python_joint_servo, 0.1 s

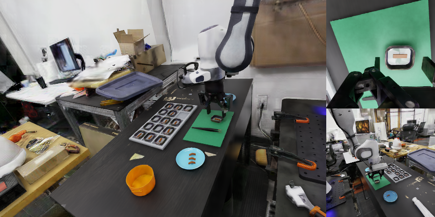R joints -31 19 15 -148 -21 166 -75, 423 -88 37, 0 0 -100, -98 21 0, 66. Camera 225 530 450, 54 -70 -47, -84 -50 -22
arm.servo_j([-0.538, 0.332, 0.259, -2.581, -0.371, 2.893, -1.316])
arm.gripper.move(0.066)

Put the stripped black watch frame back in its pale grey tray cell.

arm.servo_j([-0.539, 0.363, 0.251, -2.567, -0.383, 2.903, -1.322])
